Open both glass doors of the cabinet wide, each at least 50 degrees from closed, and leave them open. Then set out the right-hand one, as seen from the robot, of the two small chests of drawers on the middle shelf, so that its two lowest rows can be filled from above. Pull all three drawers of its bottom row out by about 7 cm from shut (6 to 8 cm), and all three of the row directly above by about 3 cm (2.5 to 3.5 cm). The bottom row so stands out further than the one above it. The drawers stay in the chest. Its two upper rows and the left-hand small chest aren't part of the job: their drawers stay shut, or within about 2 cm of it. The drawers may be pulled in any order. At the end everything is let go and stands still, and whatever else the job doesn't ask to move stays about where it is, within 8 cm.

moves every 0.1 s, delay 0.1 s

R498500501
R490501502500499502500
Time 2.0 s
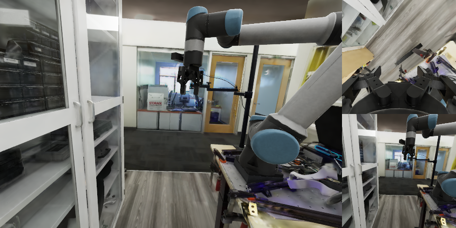C511 R521509394499600499570502572085

R479502505501497504500
R468504507502495506500
R458506509502493507500
R449507510502492509500
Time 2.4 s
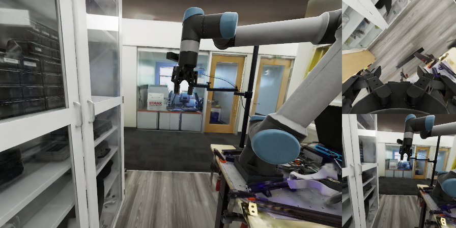C511 R511510396492600501566505575085

R441508511503490511500
R436509510504489512500
R431511509504488513500
R428513507504488514500
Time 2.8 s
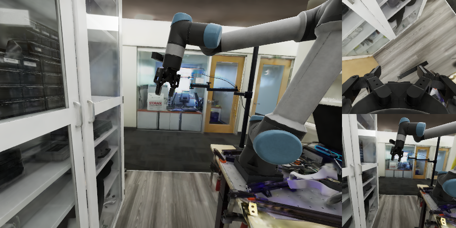C511 R488513401477597503554510583085

R426515505505487515500
R427516503505487515500
R428517500506486515500
R431518497506486515500
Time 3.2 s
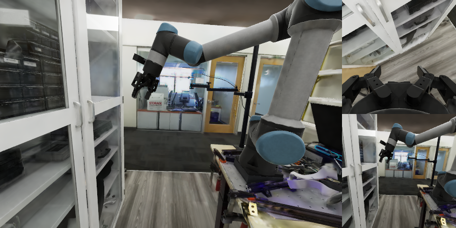C511 R461518403458591504538513592085

R434520494507486515500
R439521492507487515500
R445521489507487515500
R451521487506488514500
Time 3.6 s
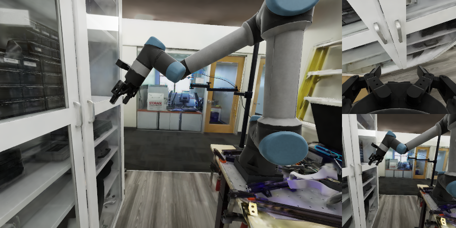C511 R438525401441580504520510598085

R458520486506489512500
R464519486506490511500
R470517486506491510500
R476516487505492509500
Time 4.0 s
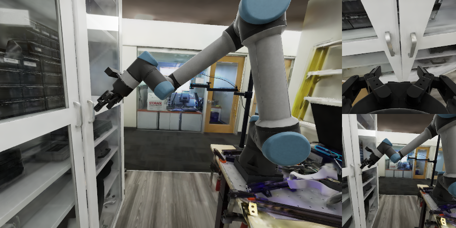C511 R425530397430571502507505600085

R482514489504494507500
R488511491503495505500
R493507494501497503500
R497504496
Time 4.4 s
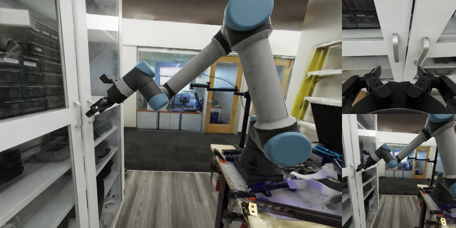C511 R419535394424564500500500600085

R499503498
R500502499
R500502499
R500502499
R500502499
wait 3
R494501498500500500460
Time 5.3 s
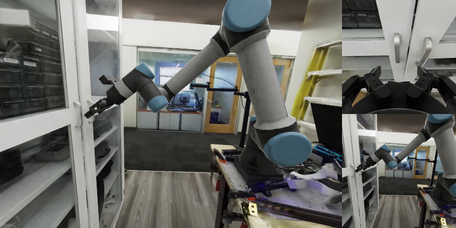C511 R418535393423564499499500600085

R489501498500500500460
R484501498500500500460
R484501498500500500460
R483501498500500500472
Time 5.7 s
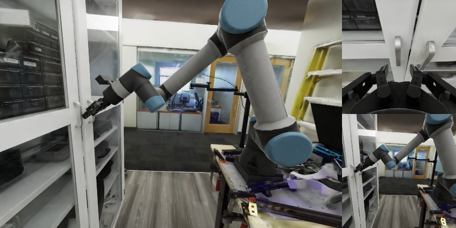C511 R415535392423564499499500600047

R485501498500500500482
R489500499500501500488
R493500499500501500492
R496500500500501500490
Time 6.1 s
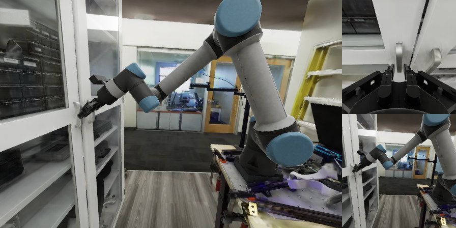C511 R410535392423564499499500600019

R497501500
R499501500500500499484
R500500500500500499487
R500500500500500500487
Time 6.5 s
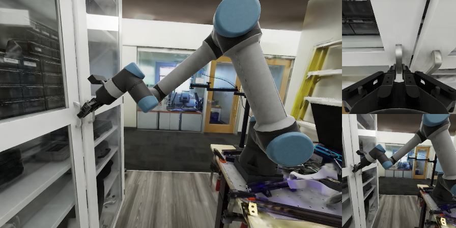C511 R409535392423564500500500600013

R501500500500500500487
hold
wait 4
R508499500
R514499499500502500490
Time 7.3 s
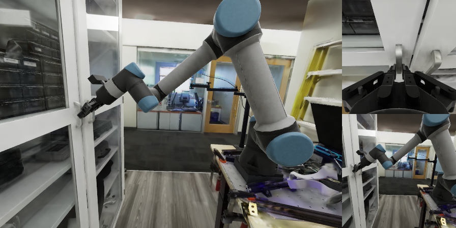C511 R409535392423564500500500600013

R518499499500503500490
R517499499500504500490
R517499499500504500490
R518499499500504500490
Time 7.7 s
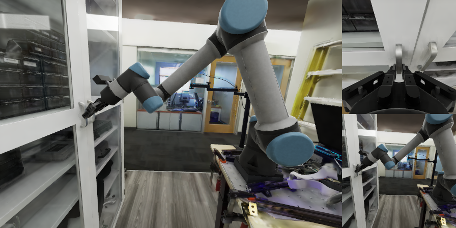C511 R415535392423564502503500600013

R517499499500504500490
R513499499
R512499499
R514499498500502500490
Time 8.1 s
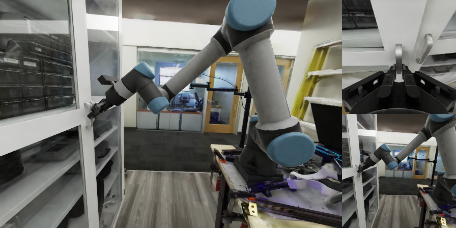C511 R420535391424564505507500600013

R517499498500504500490
R518499498500504500490
R517499497500504500490
R518499497500503500490
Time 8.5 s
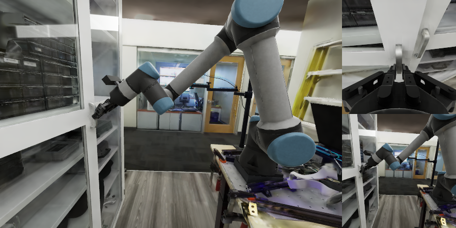C511 R425535391424565508511500599013

R517499498500504500490
R513499498
R512499498500503500490
R514499497500503500490
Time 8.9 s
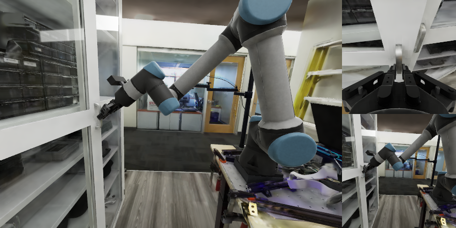C511 R431536390424565511515500599013

R517499497500504500490
R518499496500504500490
R517499496500503500490
R518499496500503500490
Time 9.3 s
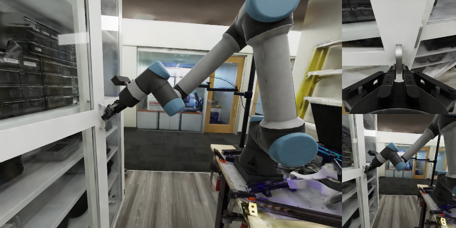C511 R436536389425565514519500598013

R517499496500503501490
R512499497500503501490
R512498497500503500490
R513498497500503500490
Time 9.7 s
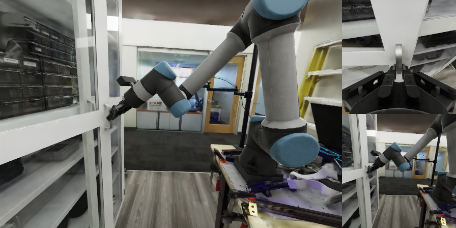C511 R441536387425564517523500597013

R517499495500504500490
R517498495501504501490
R517498495501504500490
R517498495500503500490
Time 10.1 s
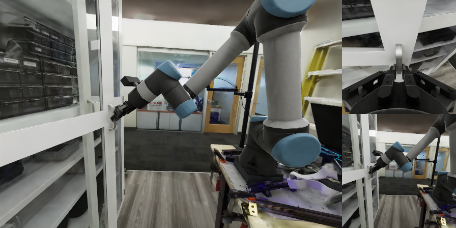C511 R447536386426564521527500596013

R516498495500503500490
R512498497
R512498496500503501490
R513498496499503501490
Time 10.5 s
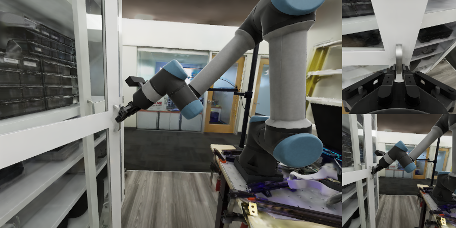C511 R451536384427565523530500595013

R517498495500504501490
R516498494500503500490
R516498494500504500490
R516498494500504500490
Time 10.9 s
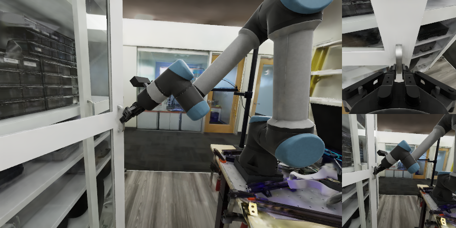C511 R457536382428565526534500594013

R517498494500504501490
R512498496
R512498496500502501490
R512498495500503500490
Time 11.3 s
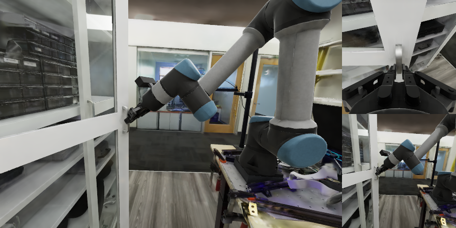C511 R462536380429565528537500593013

R516498493500504500490
R516498493500504500490
R516498493500503501490
R516498493500504501490
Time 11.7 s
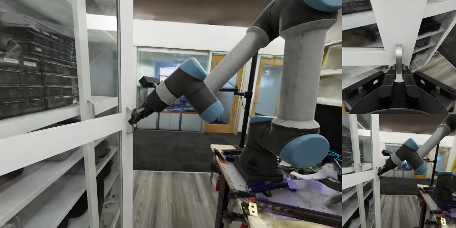C511 R467536378431565531541500591013

R515498493500504500490
R511498496
R506498498500501500523
R502498500500500501523
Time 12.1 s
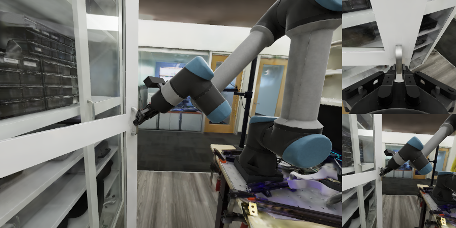C511 R471536376432565534544500590013

R501498501500500501523
R501498501500500501513
hold
hold
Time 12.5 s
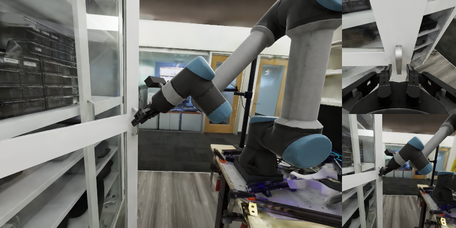C511 R471535376431565533544501590036

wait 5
R509489496501493500500
R518478492501486501500
R522471494501480502500
R519474500501480503500
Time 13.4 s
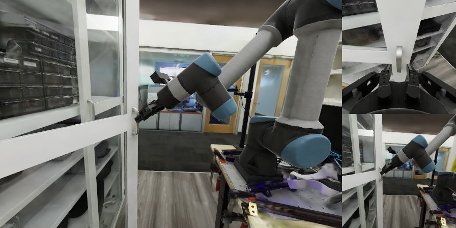C511 R475530374428564526535500594036

R515478509501480503500
R513480512500480502500
R510481516500479502500
R508481516500479502500
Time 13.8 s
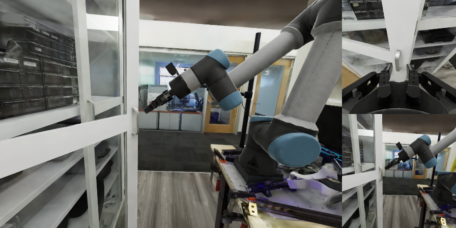C511 R481522377421561507510501600036

R505481517500479503500
R502480517500479503500
R498479519500479503500
R495478522499479504500
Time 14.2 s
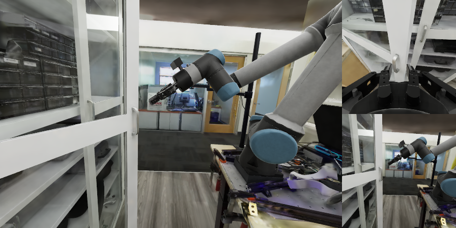C511 R483515383420558486483501599036

R491477523499480504500
R489476524499480504500
R486475521499480503500
R486475519498479504500
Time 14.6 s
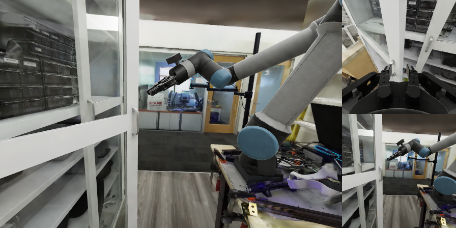C511 R479506392425554462456501590036

R484475514498479503500
R483474511498479503500
R479474508498480503500
R477474507498480503500
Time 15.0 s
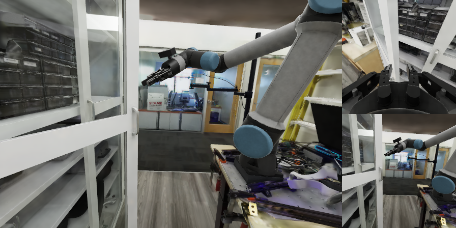C511 R473497396435550442434501575036

R474474507498479503500
R472474506498479502500
R471473504498479502500
R471472503498479502500
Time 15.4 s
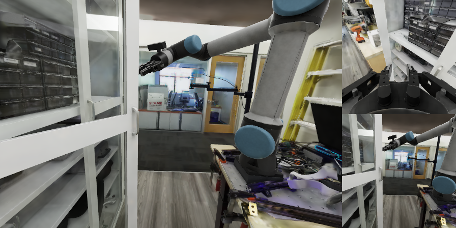C511 R465488398449547428419500558036

R473468497497479502500
R473467492497479501500
R475466476497481501500
R476467466498482501500
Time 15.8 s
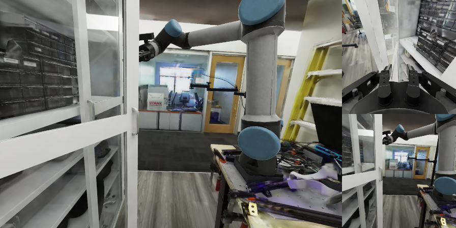C511 R456477397468544416406500535036

R486479472498489501500
R493492488499495500500
hold
hold
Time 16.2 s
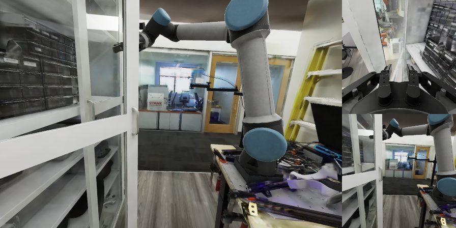C511 R451470389479542412403500523036

R504501496
R508501492
R512500488
R512500488501499500500
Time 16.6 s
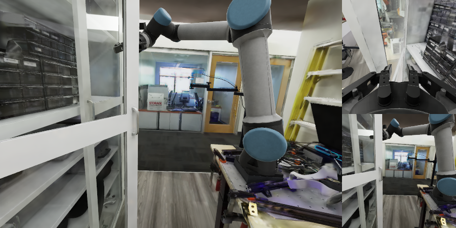C511 R453470388479542412403500524036

R508499491
R509500493
R512499493
R516499491
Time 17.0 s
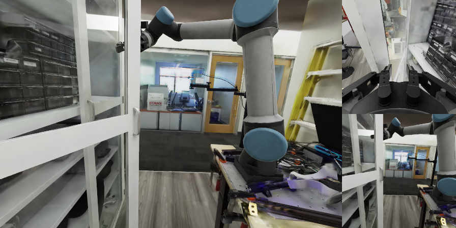C511 R457470384480542412403500523036

R516499492
R516500492
R516500493
R515499493
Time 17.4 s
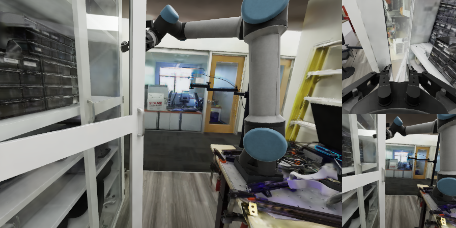C511 R462470382480542412403500523036

R515499493
R515499492
R515500492
R515500492
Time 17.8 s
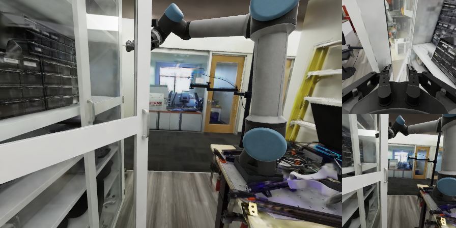C511 R467470379480542412403500523036

R515500492
R515500492
R515500492
R515500492
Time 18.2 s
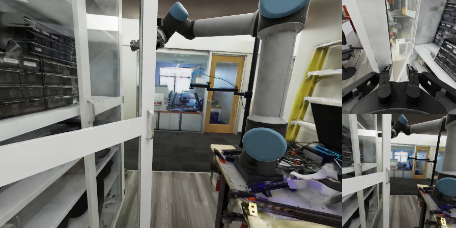C511 R473470376480542412403500523036

R515499492
R514499491
R514500491
R514500491
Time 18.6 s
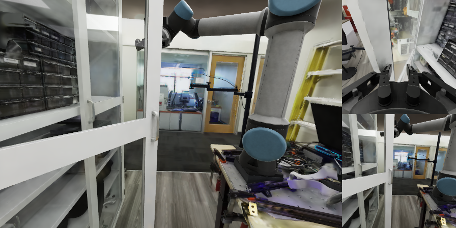C511 R477470373480542412403500523036

R515500491
R515500491
R514500490
R514500490
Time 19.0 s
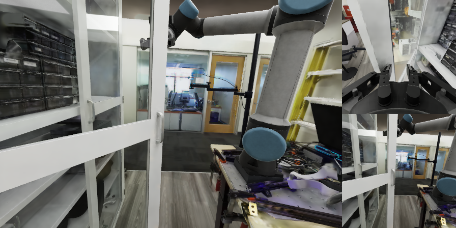C511 R482470370480542412403500523036

R513500490
R514500489
R513500489
R514499489
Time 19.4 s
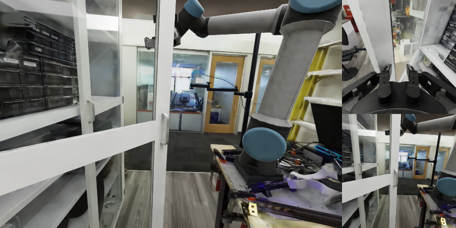C511 R487470366479543412403500523036

R513499489
R513499488
R513500488
R513500488
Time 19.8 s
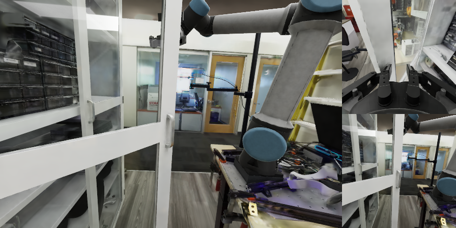C511 R492470363479543412403500523036

R513500488
R513500487
R513500487
R512500487
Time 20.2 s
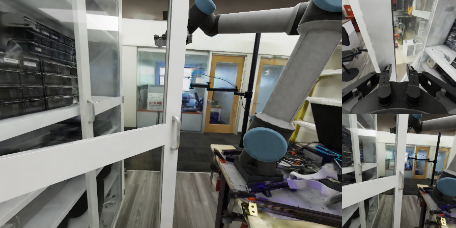C511 R497470358479543412403500523036

R512500487
R512500487
R512499487
R512499487
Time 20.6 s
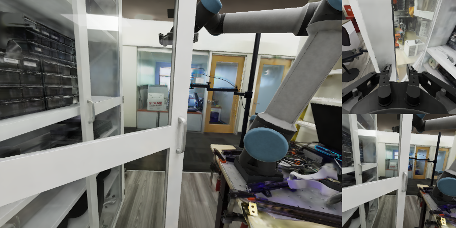C511 R500470354479543412403500523036

R512500486
R512500486
R511500486
R511499487
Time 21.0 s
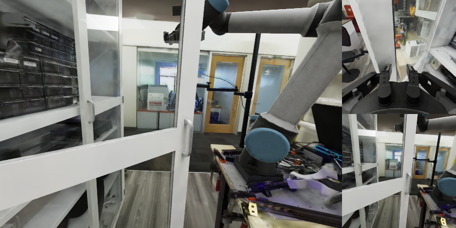C511 R504470350479543412403500523036

R511500486
R511500486
R511500486
R511500487
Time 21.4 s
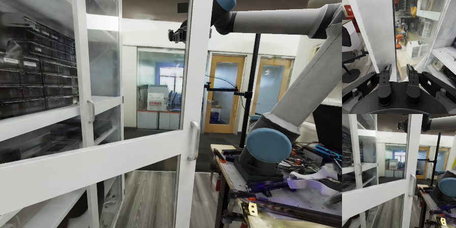C511 R508470345479543412403500523036

R510500487
R509500488
R507500490
R498486504
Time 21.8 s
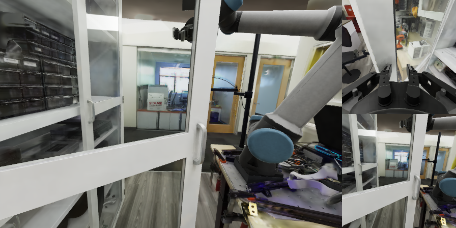C511 R512470341479543412403500523036

R488472517
R488475517
R494489507
hold
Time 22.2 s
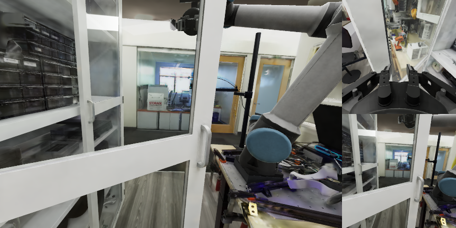C511 R509463345480542412403500523036

hold
hold
R498502502
R493507506502501498500
R484515513504502496500
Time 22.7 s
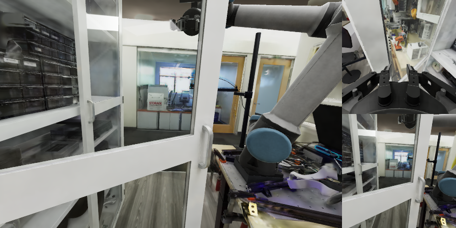C511 R508463346479543412403500523036

R475523519506503494500
R468531525507504493500
R462537529509506492500
R458541532510507491500
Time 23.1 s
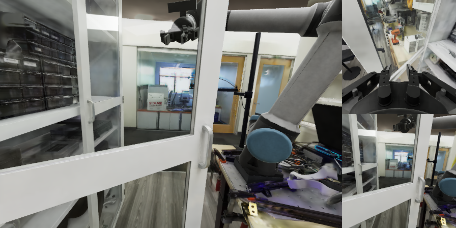C511 R499471353479551416404505527036

R455544534511509491500
R454545535511510492500
R453545534511512493500
R455542532510513494500
